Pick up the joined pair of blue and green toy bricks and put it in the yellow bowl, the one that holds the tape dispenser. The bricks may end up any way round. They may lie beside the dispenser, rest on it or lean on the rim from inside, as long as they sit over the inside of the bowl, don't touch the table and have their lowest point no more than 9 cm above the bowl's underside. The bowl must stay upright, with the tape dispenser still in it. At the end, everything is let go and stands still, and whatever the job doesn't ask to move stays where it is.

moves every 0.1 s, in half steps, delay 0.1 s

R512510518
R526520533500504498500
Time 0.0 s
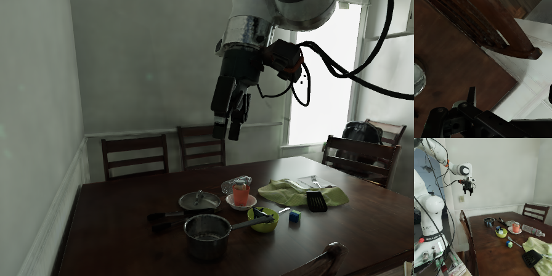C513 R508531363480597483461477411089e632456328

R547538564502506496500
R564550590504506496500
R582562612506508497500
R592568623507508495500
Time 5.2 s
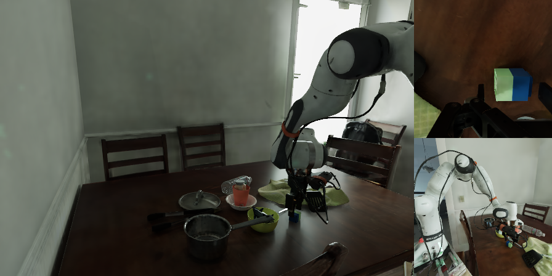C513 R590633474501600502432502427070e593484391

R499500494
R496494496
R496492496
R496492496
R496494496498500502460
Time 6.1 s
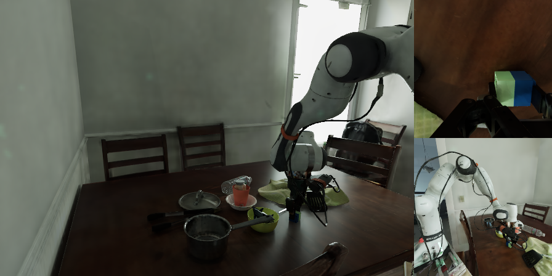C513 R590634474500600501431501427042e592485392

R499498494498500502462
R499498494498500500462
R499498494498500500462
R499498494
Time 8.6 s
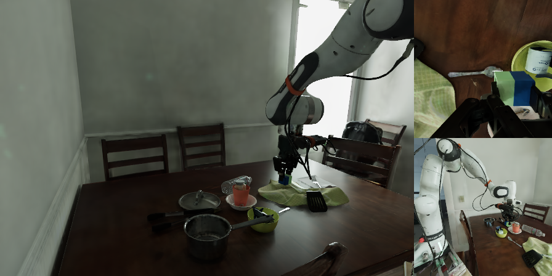C513 R570591471497600499418497443039e597467372

R377550500501524494490
R398572510501522492490
R431576520503518494490
R452572529504516496490
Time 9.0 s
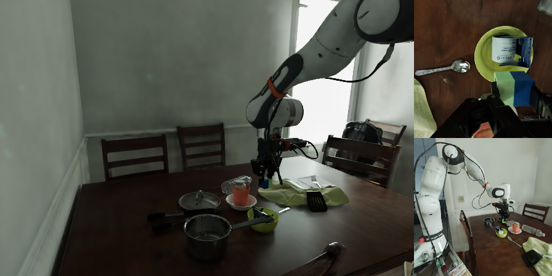C513 R555596467499600498414498449039e591470372

R470550533506512499490
R482530532506508501490
R484514530508506501490
R487508529508506501490
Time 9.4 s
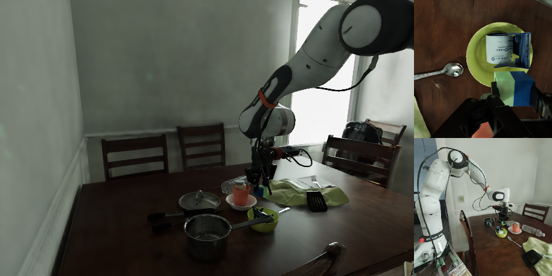C513 R552603467501600497412499452039e587474375

R487506527508506501490
R489508525506506501490
R490510519506504501490
R492510513
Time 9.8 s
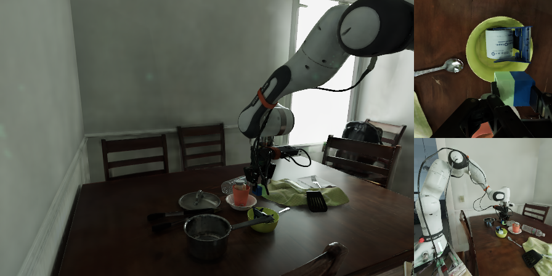C513 R551603469500600499411500454039e586474375

R495508507
R498504504
hold
R502496500
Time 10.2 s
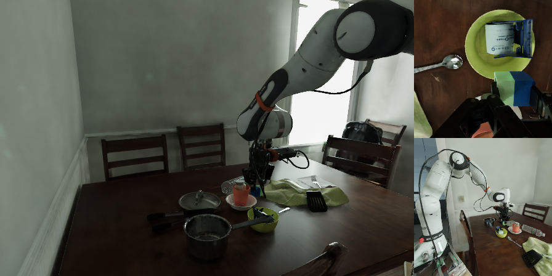C513 R550604470500600500411500455039e585475376

R502496498
R504496498
R504496498
R502496496
R500498496
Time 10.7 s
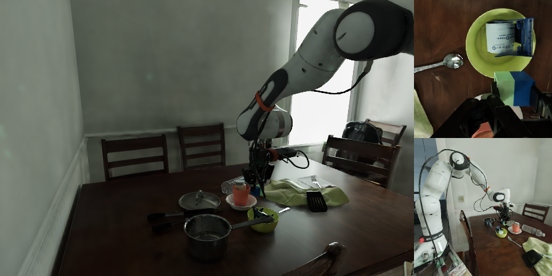C513 R550604471500600501411501455039e585475376

R500498496
R500498496
R502498496
R502498496
R502498496
R500498496
R500498496
R500498496
R498506502502494502490
R495514509504490502490
R495528509504490502490
R495540509504492502490
R495554507504494502490
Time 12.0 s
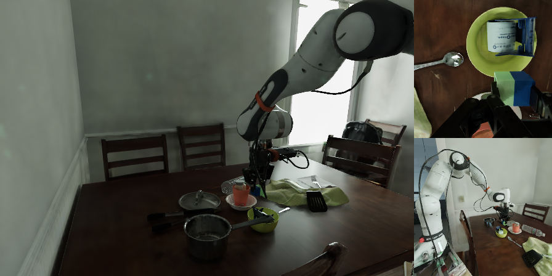C513 R550604471500600501412501453039e585476376

R497562510
R497564510
R499564512
R499560512
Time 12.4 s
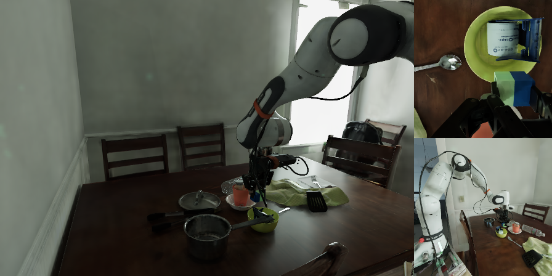C513 R550612470500600502412501452039e582478378

R496556514
R497554512
R497552510
R497554510
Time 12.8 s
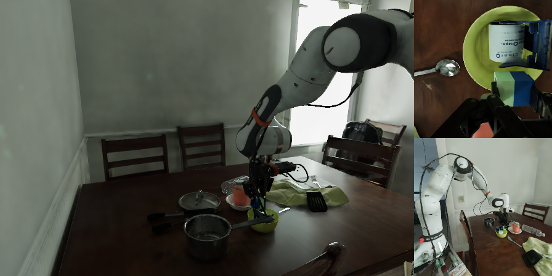C513 R550618470500600502412501452039e581481380

R497554510
R497552508500496502490
R497550508
R497542506498496500490
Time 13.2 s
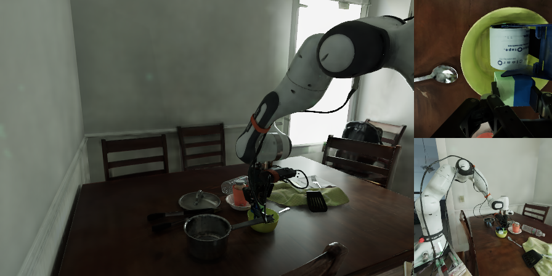C513 R551623469500600502412501452039e580483382

R498536504496498500490
R495528507
R495522509
R493518509
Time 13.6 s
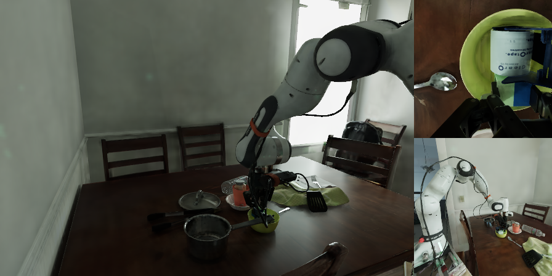C513 R551626468501600501412501452039e579485383

R493516509
R493516509
R493516509
R495516509
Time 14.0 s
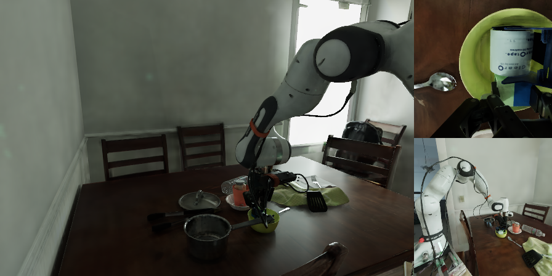C513 R551626468501600501412501452039e579485383

R497512510
R497506506
hold
hold
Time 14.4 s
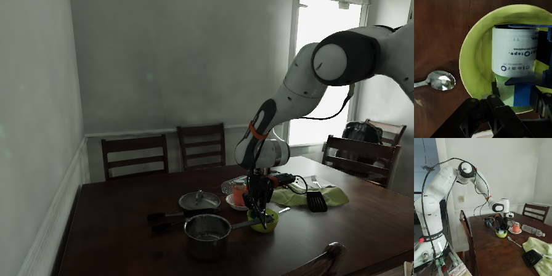C513 R551629470501600500413501451039e579487385

R498496498
R500496496
R500498496
R502498496
R502498496
R502498496
R502498496
R502498496
R500498498
R500498498
R500498498
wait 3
R500496498500500500514
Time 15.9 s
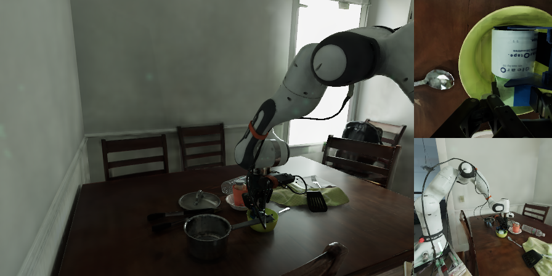C513 R550629470500600500413500451039e579487385

R500496498500500500509
R500498498500500500509
hold
hold
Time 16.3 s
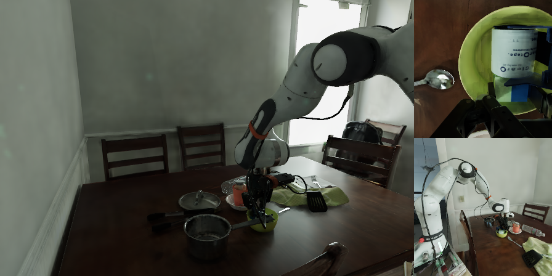C513 R550628470500600500413500451047e579487385

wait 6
R503488492498500500500
R504478486494500499500
R504458486
R505440493
R506418499
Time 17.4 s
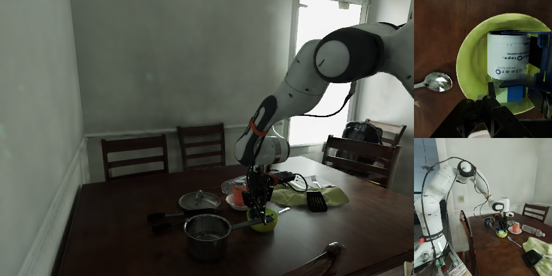C513 R550625468500600497413498451047e580485383

R508402501
R510392503504498496524
R509390505504500496524
R509406505506502497538
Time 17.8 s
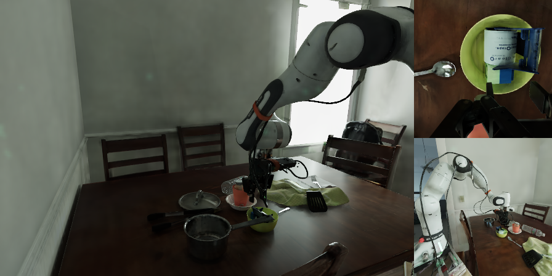C513 R549611469498600497414497450056e583478379

R509422505505504495528
R510454503505504495519
R510480503503504494509
R510498503503504492500
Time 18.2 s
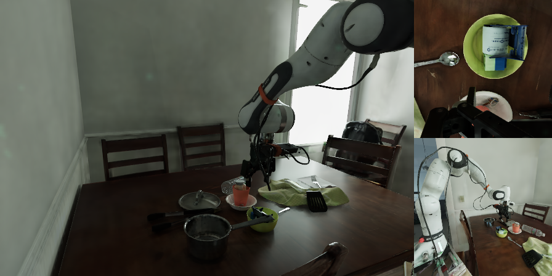C513 R549599469497600499414497449089e588473374

R511506505503504492500
R509506507503504492500
R509504509503504492500
R505502509503502494500
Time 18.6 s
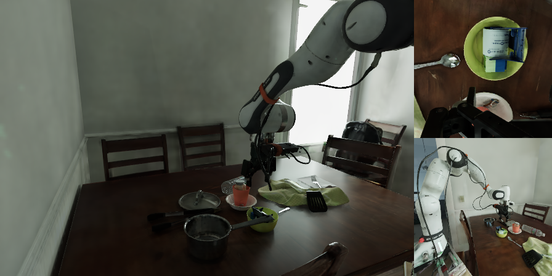C513 R550599469499600499413498450089e588472374

R503504508
R501504508
R499504508
R499504506
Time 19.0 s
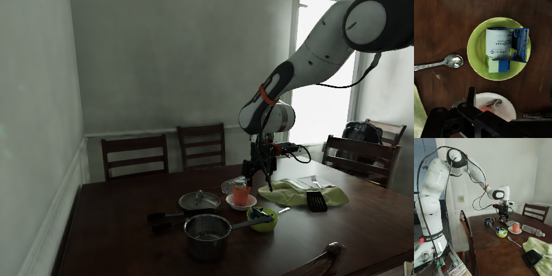C513 R551599469500600500413500451089e588472374

R497504506
R497502506
R497502506
R497500506
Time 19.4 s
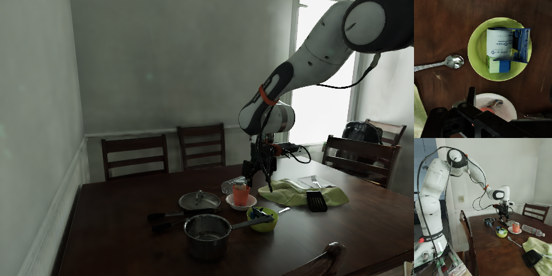C513 R551599469500600500413500451089e587473374

R498500504
hold
hold
hold
